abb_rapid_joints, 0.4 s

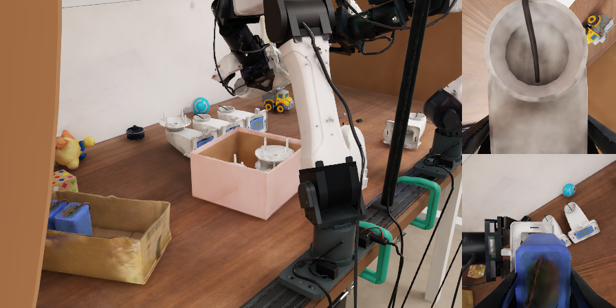R joints 40 49 44 -22 31 50, 278 -134 287, 92 9 -38, -14 -83 -54, 37. L joints -30 118 105 -47 34 -83, 388 -81 199, 8 -70 -71, 67 -49 55, 63. Camera -289 807 480, 61 -69 -40, -75 -66 -1
T_ROB_R: MoveAbsJ [39.7,48.6,43.9,-22.1,31.1,49.7], vmax, fine, tool0;
T_ROB_R: g_MoveTo 37.3;
T_ROB_L: MoveAbsJ [-30.1,117.9,105.0,-47.1,34.4,-82.9], vmax, fine, tool0;
T_ROB_L: g_MoveTo 63.0;

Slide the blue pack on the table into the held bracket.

T_ROB_R: MoveAbsJ [39.8,48.8,44.3,-22.1,31.0,49.7], vmax, fine, tool0;
T_ROB_R: g_MoveTo 0.0;
T_ROB_L: MoveAbsJ [-30.1,117.9,105.6,-47.2,34.1,-83.0], vmax, fine, tool0;
T_ROB_L: g_MoveTo 21.7;
